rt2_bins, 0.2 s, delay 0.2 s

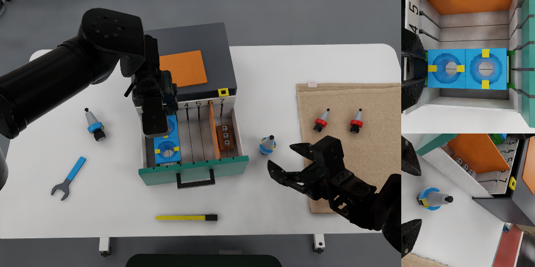R 443 -201 75, 64 42 -64, 55 -84 0, 67. L 550 102 111, 9 0 -100, -13 99 -1, 26. Camera 174 -3 850, 39 1 -92, 0 -100 -1

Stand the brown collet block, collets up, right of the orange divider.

0 128 128 128 128 128 128 78 128 128 127 128 128 128 255
